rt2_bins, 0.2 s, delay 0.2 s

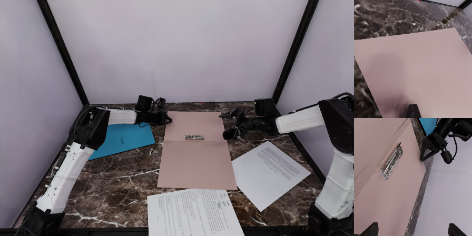R 425 -197 107, 49 76 -43, 33 29 90, 79. L 566 55 15, 41 -75 -52, -50 -66 56, 0. Camera -185 2 657, 77 1 -64, 0 -100 -2

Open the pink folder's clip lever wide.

0 127 128 128 128 127 128 43 128 128 128 128 128 128 255
